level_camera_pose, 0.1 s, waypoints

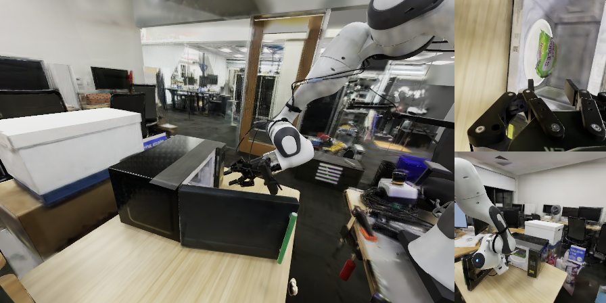R 36 381 594, -87 50 6, -49 -87 4, 49. Camera 561, 3 40 92, 100 -8 0
R509595398413550506451413504049

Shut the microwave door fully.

R520576397417555503445416503049
